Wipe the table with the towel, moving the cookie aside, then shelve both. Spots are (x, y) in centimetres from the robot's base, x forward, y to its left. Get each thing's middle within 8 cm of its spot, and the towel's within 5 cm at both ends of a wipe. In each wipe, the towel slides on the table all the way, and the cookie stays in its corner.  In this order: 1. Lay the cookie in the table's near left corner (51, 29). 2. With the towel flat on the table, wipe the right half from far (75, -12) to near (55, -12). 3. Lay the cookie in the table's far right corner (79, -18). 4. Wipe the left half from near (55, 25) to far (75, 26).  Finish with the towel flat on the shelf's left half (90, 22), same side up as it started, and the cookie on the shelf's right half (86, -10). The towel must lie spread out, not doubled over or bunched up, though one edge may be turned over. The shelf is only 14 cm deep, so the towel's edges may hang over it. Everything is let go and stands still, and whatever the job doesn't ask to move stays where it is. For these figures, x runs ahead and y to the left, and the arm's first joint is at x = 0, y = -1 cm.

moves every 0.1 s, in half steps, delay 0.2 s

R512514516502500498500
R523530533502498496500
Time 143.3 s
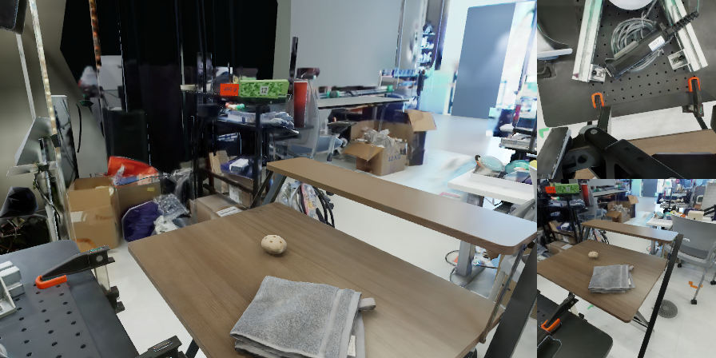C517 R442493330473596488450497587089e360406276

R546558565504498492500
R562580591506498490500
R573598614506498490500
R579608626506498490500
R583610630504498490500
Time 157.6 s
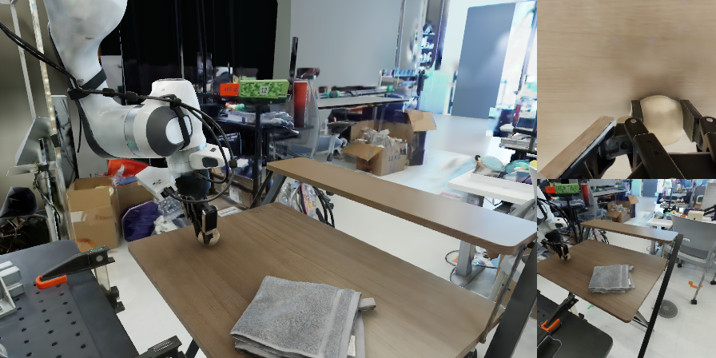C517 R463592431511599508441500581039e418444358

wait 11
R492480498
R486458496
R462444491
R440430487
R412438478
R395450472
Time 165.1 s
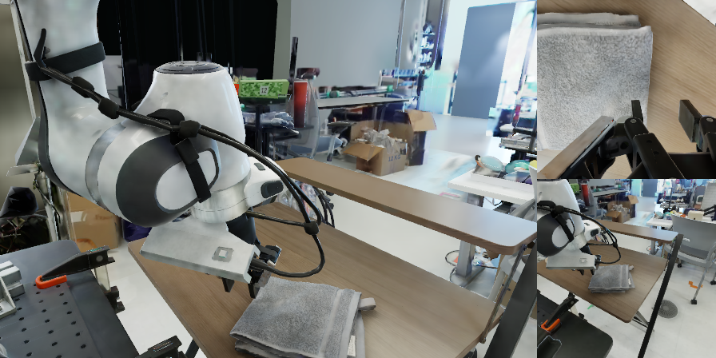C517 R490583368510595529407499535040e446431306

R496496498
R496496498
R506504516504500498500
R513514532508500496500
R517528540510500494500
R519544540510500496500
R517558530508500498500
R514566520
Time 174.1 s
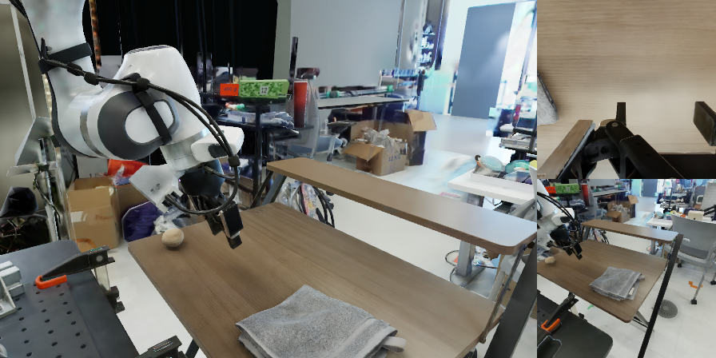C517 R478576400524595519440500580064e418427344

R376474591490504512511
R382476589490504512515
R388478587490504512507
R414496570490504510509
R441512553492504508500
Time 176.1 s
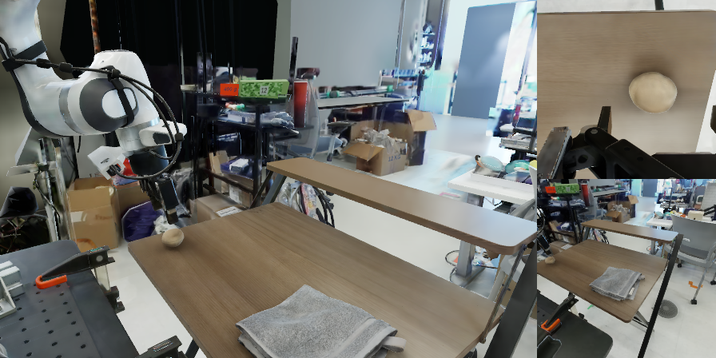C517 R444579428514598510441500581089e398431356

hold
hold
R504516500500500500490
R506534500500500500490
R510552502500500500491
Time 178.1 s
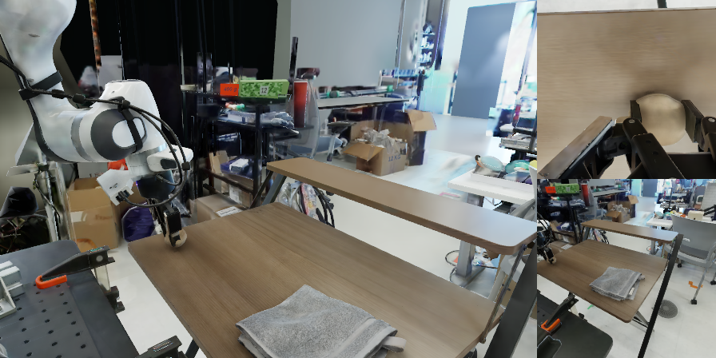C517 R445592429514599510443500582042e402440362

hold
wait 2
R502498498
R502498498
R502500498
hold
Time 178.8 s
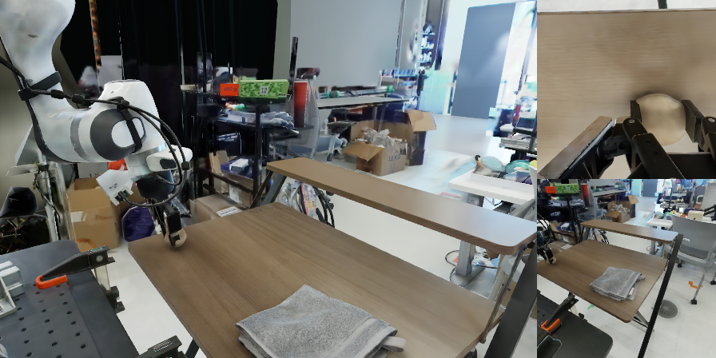C517 R445592429514599509442501581042e401440362

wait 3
R500474498
R500448498
R510418494
R516392486
R551404461
R583426438
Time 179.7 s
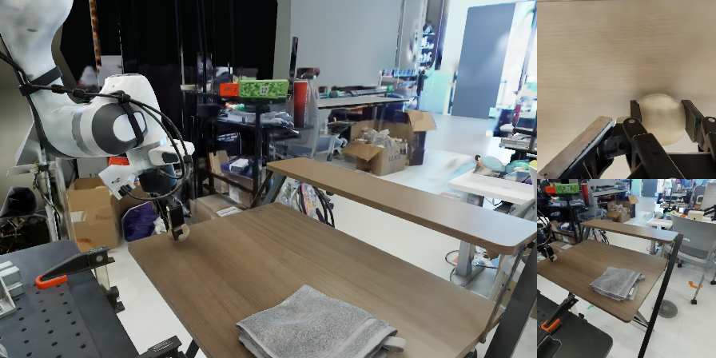C517 R447588430516598510442501581042e401438361

R620456417
R644478407498500504490
R654490408
R650494417
R650492429504498504490
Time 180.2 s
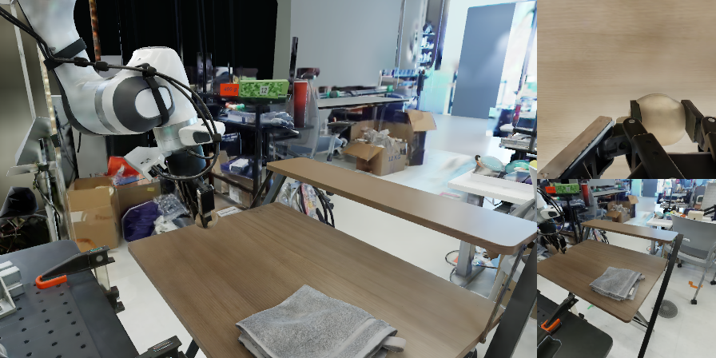C517 R468578420517598509443502582042e409432353

R649492439
R651496444
R655502444502498502490
R659506446
R661508448
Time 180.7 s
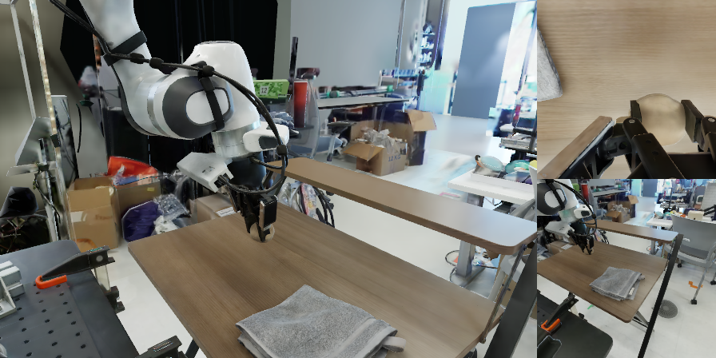C517 R498577403517598510443502582042e426433344

R663510448
R667508448
R671508448504498502490
R673508446
R675510446
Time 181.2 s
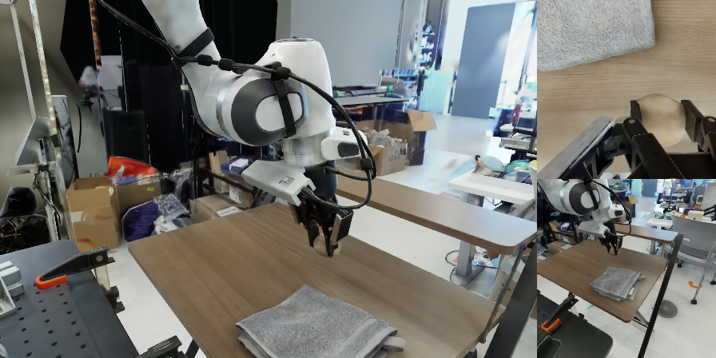C517 R528577389517598509443502582042e440441337

R675510446
R659522456
R643532463504498500490
R600558482
R566580496
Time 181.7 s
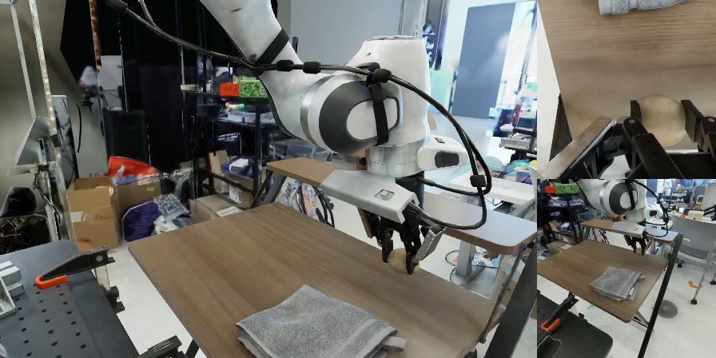C517 R557577376516598510442502581041e452454329

R538582505
R526574509
R522544507504502500531
R524516503504502498531
R524498501504502498531
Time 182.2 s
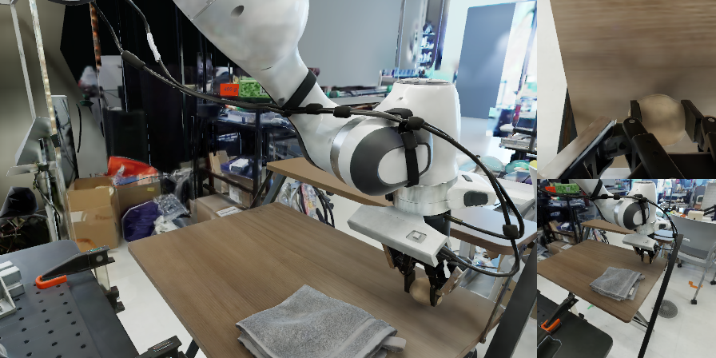C517 R564591375516598510441501581041e458470328

R520490498504502498523
R518492496504502500513
R514494494
R512498494
R506500494
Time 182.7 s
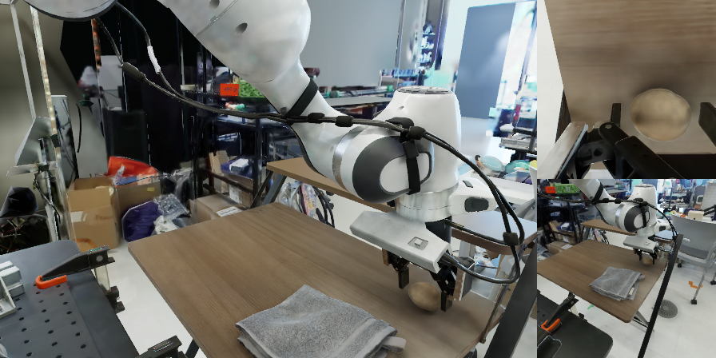C517 R566592376517598511441501581072e458474328

R502502496
hold
hold
hold
hold
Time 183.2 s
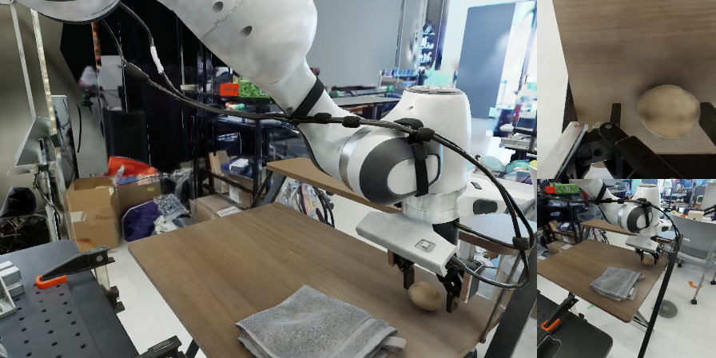C517 R567592375516598512442499581072e459475326

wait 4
R500476498
R500452500
R488424498
R476400495
R430412490500500498494
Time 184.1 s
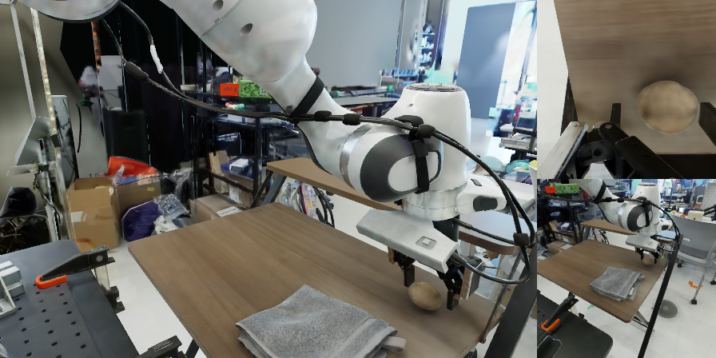C517 R568590375517598513441500581072e459473326

R386430483502498496494
R338458478504496494490
R305476471506494494495
R283484463506492494489
R269488455506490494494
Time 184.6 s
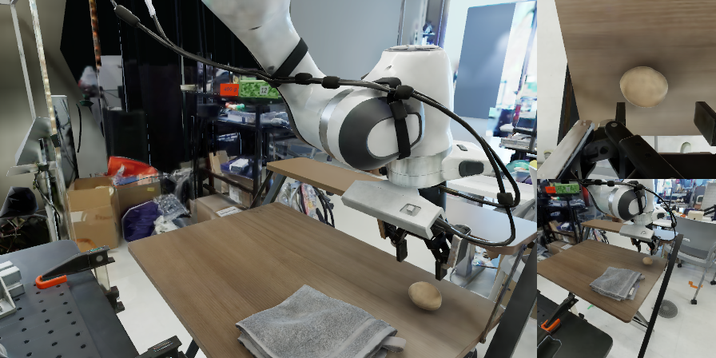C517 R561578377521596516440500580063e455457325

R267486449506492492488
R275478447506492490493
R289472447506492490489
R301468447506494490495
R335474450506496490493
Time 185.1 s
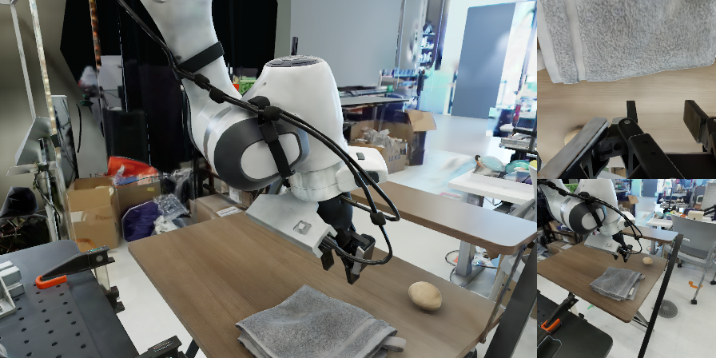C517 R526580376525594522436499577048e447439323

R367482453504496490500
R417498460502498492500
R455514467
R481508474
R495504478
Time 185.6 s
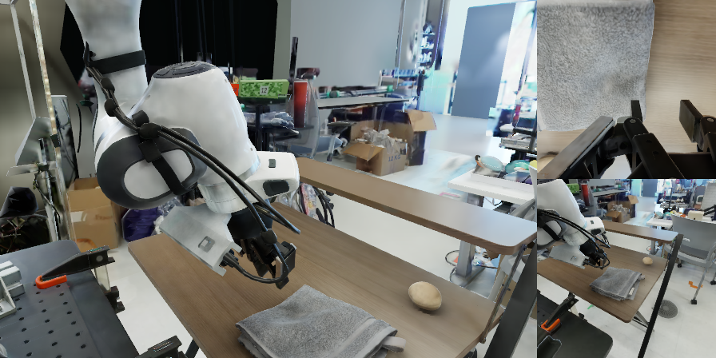C517 R501581373528592527433499574040e443432320

R498500480
R498496482
R500494482
R498494482
R496496484
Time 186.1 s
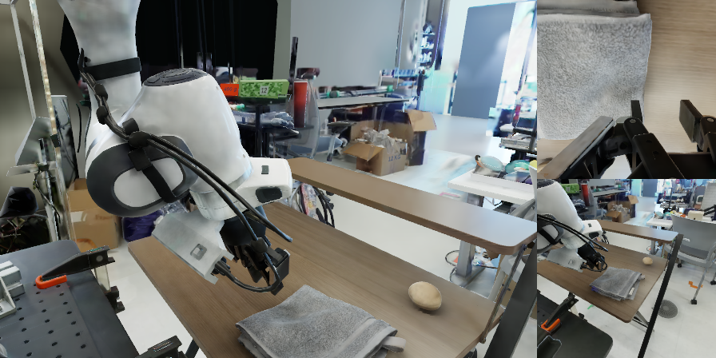C517 R500582372528592527433499574040e443432321

R494498486
R494496494
R496496498
R500496500
R500496500
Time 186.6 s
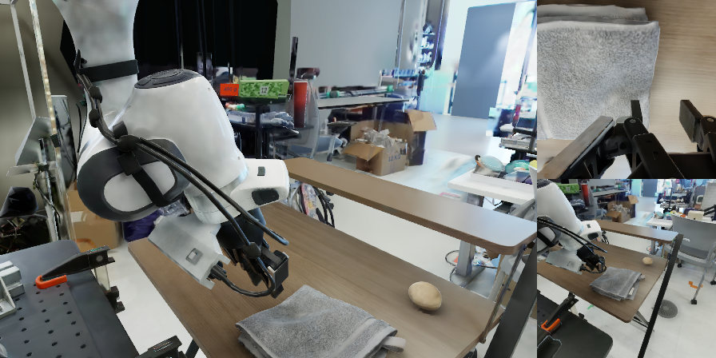C517 R500582370530592527433500574040e443432320

R502496500
R502496500
R502496500
R502496500
hold
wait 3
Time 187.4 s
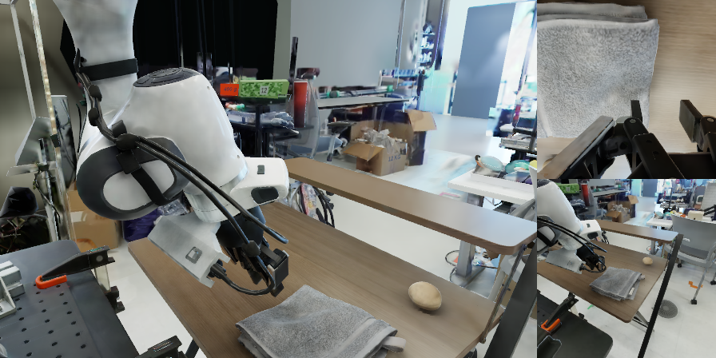C517 R500582370530592527433500574040e443432320

hold
R512512510502502498500
R525522523506502494500
R533536529508502492500
R539550535510502490500
R531564531508502492500
R523570525506502494500
R520556520504500496500
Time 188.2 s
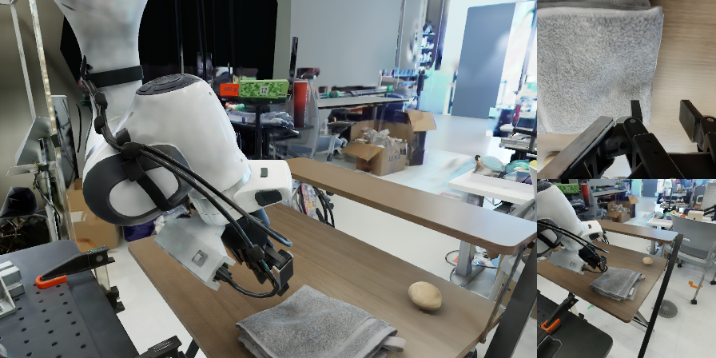C517 R502583372533590528434501575040e445435321

R518540518
R516524516
R516516514
R514514512502498496460
R512514512502498496460
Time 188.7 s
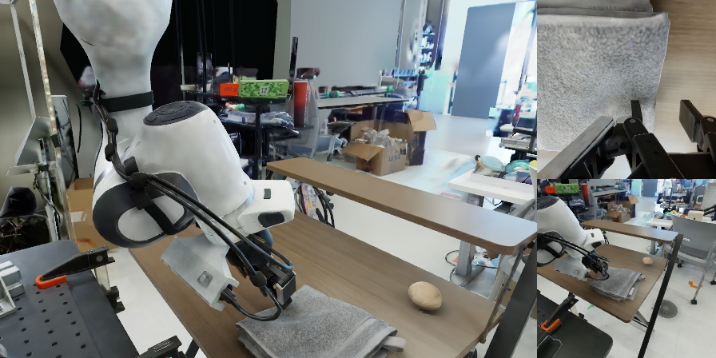C517 R503589373533590529435500576040e449441322

R508514510502498496462
R506512508502498498473
R502510504500498498484
R502504502500500500491
R502500498500500500491
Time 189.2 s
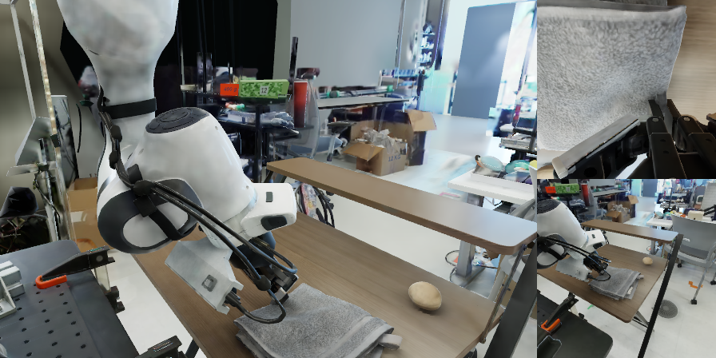C517 R505591374534589530434500575009e450443323

R500500498500500500491
hold
hold
hold
hold
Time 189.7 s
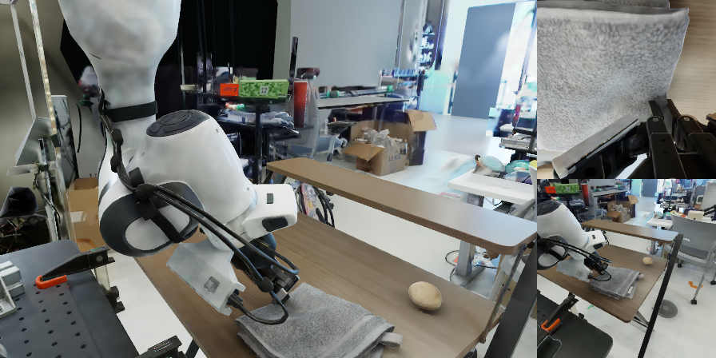C517 R505591375535589531433500574009e450444323

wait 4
R482498520
R465498539500498502491
R438496575500494502491
R416494602500492502491
R401494618498492500491
R395492624498492500491
R395490622498492500491
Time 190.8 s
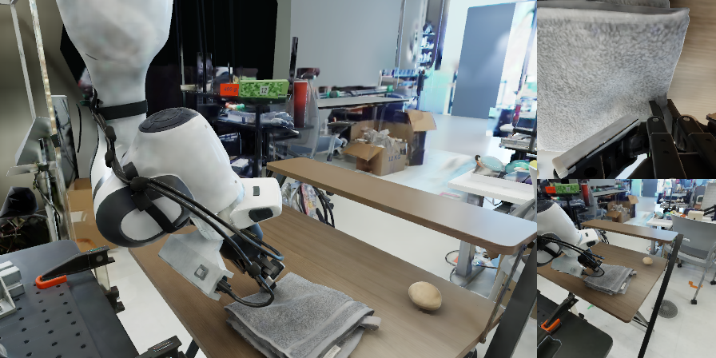C517 R498591385533589532431500572009e447444330

R397490618498492500491
R401490610498490500491
R401490608498488500491
R400492606498484502491
R398494604498482502491
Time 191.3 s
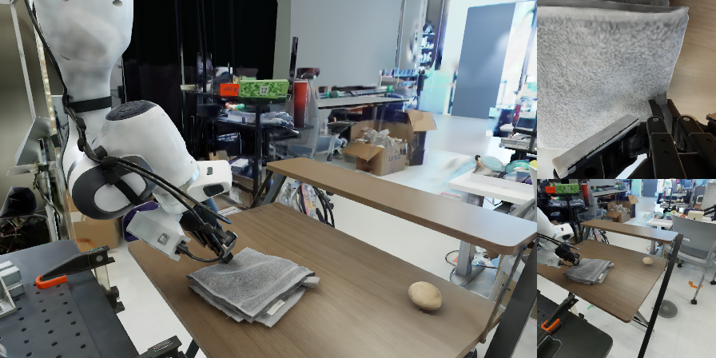C517 R477590408531588535425500566009e433444347

R394496602498480502491
R392500599498480502491
R396502596498480502491
R400504592498480502491
R434504576498486502491
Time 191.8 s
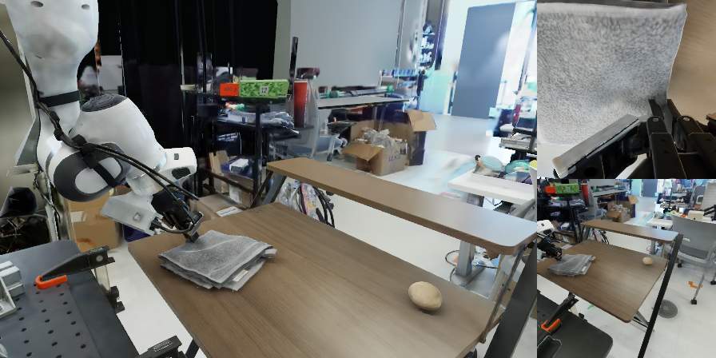C517 R458589426526588539417500556009e420444357

R467504563496494502491e451512527
R524504565496502502491e465520523
R564502572498510502491
R596502588498514502491
R612504601500516502491
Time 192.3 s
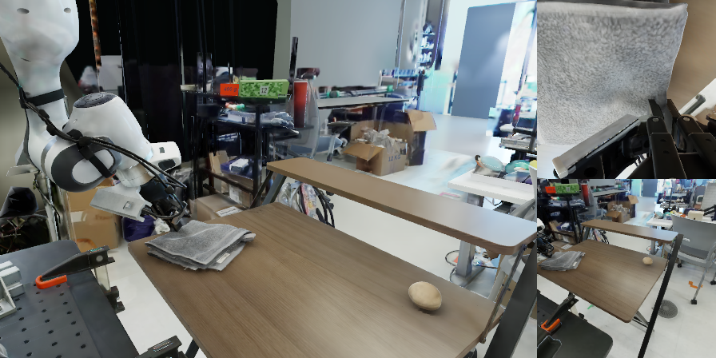C517 R446589442523589540413501549009e409447363

R617508609500518502491
R615512615502520502491
R611516617502520502491
R607518619502518502491
R588520604502516502491
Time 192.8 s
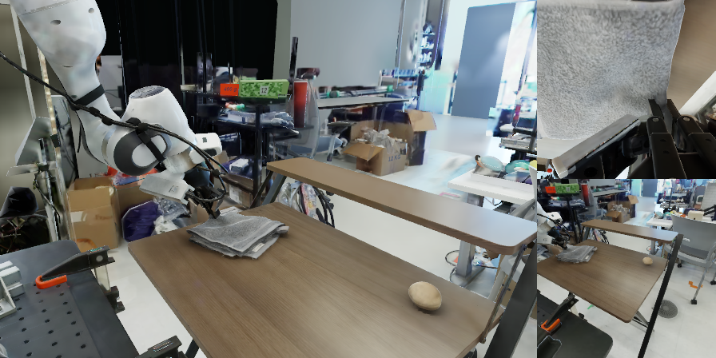C517 R466588455527589537417502556009e407454367

R572520590502512502491
R543520563504508502491
R519520540502504504491
R505516524502504504491
R500512514502504506491
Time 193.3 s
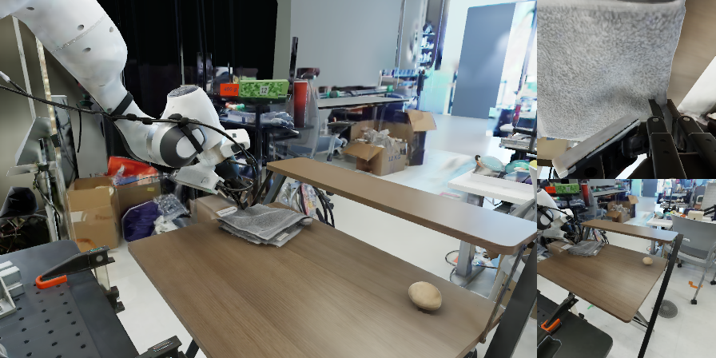C517 R483588471531588535423503564009e407470371

R498508508502502506491
R496506504500502506491
R498504502500502506491
hold
hold
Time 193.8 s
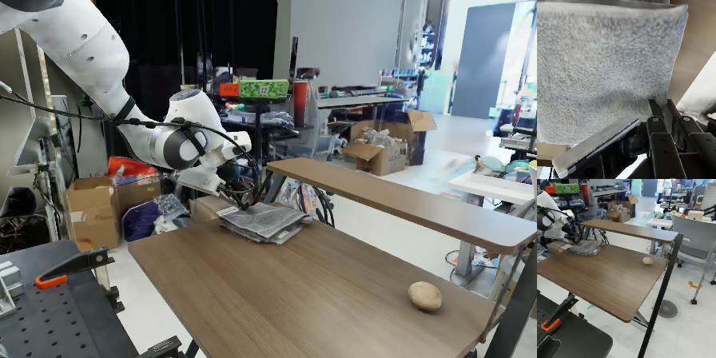C517 R484589473531588535423502564009e408474372

hold
hold
hold
hold
hold
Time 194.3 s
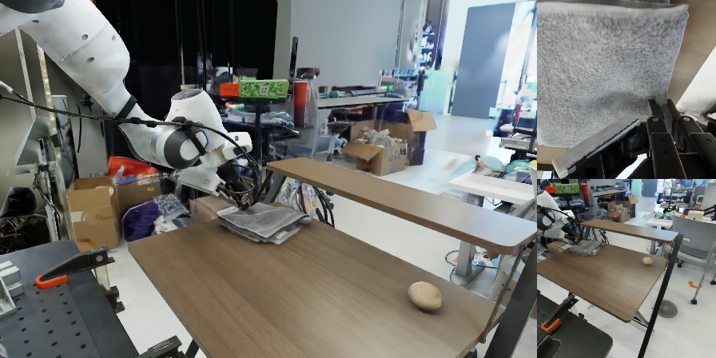C517 R484590473530589535424500565009e408474372

hold
hold
hold
hold
R498480490
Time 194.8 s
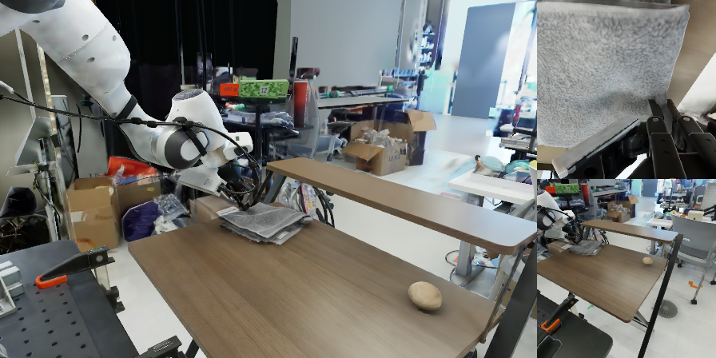C517 R484590473530589534424501565009e408474372

R499458478
R501426460
R501400442
R508376422500504502491
R510362406498508502491
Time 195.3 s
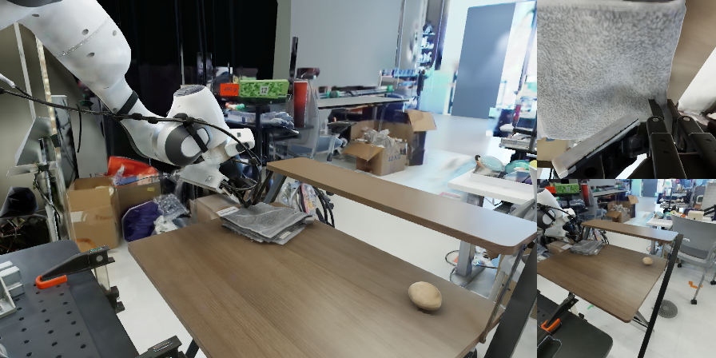C517 R486586472530589535423501564009e408470371

R515352392498510502491
R519346382498512502491
R521346376496514504491
R523348373496514504491
R523350373496514504491
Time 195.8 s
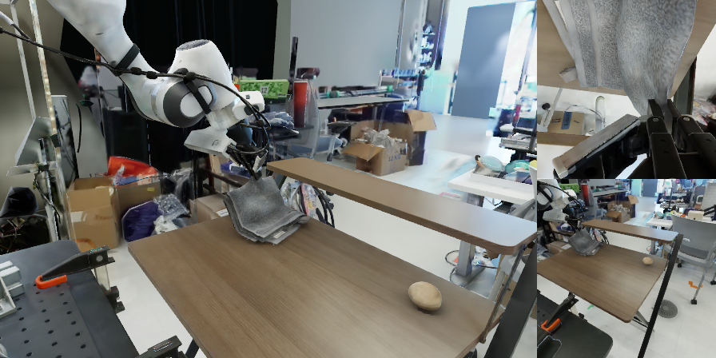C517 R494562462533588535426500568009e408450365

R523354375496512504491
R527358377496512502491
R531362377496510502491
R537366379498510500491
R541370381498510500491
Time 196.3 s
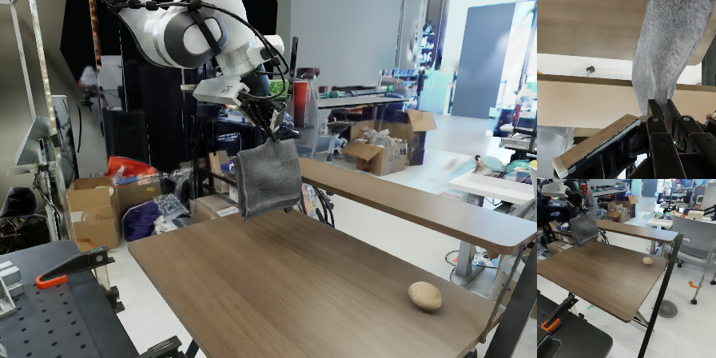C517 R505534445535587533432500573009e406430353

R541378389498508500491
R538386397498508502491
R524410415500506502491
R516432430e495458436
R499464452
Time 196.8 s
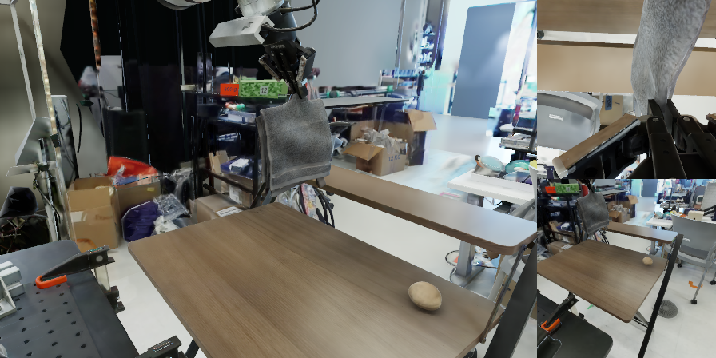C517 R518510428538587531436500577009e406418340

R491486466
R485500476
R482506482
R484504482
R486500484
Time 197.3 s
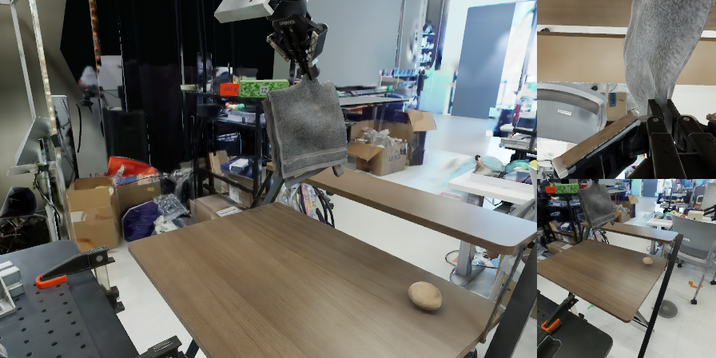C517 R520503423539587531437500577009e406415335

R490496490
R494494494
R498496498
hold
R502502504
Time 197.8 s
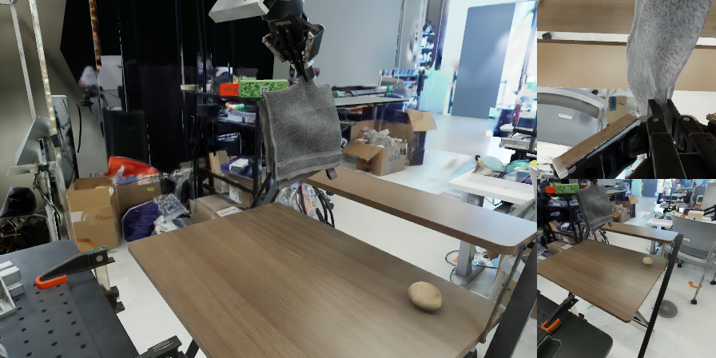C517 R518503421538587531437500577009e405413333

R504502504
R504502504
R506502504
R506502502
R506502502
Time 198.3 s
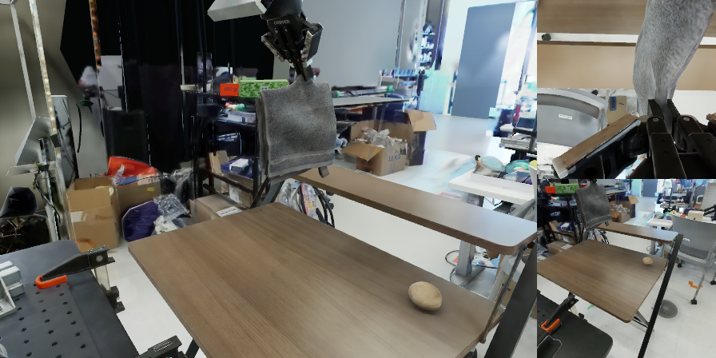C517 R518503421537587531437499578009e405413332

R504502502
R504504502
R504504502
R504502502
hold
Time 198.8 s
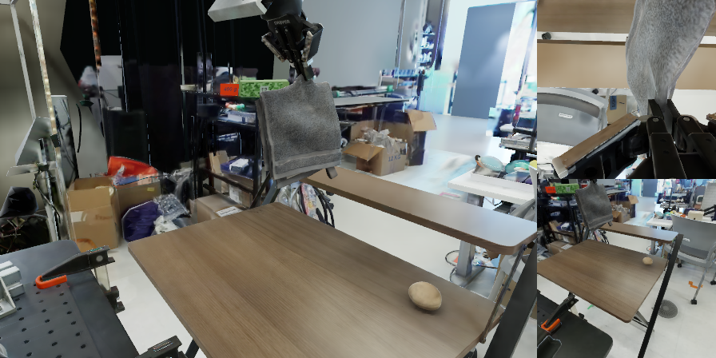C517 R518503421538587531437500578009e405413332

hold
R502496502
R502496502
R502496502
R502496502
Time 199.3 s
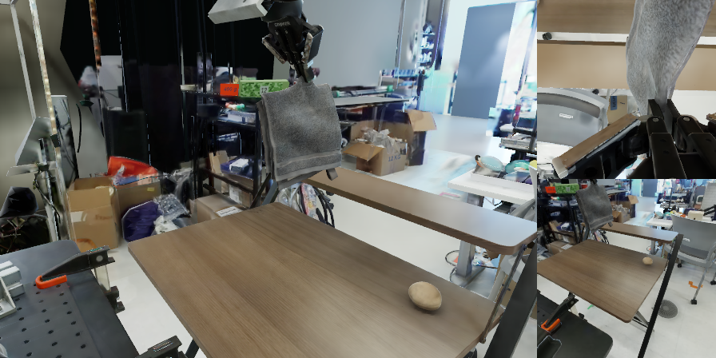C517 R518504421538587531437500578009e405413333

hold
hold
hold
hold
hold
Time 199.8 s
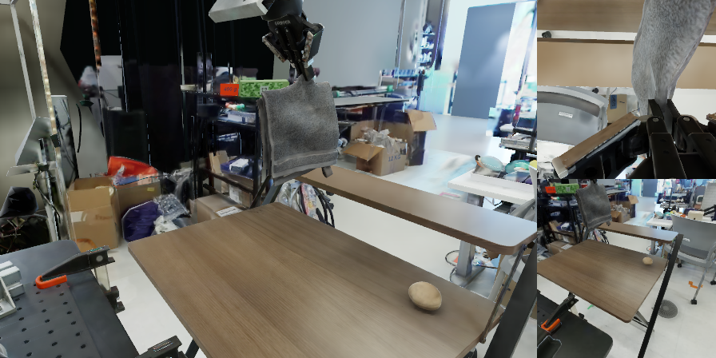C517 R518503421538587531437500578009e405413333

hold
hold
hold
hold
hold
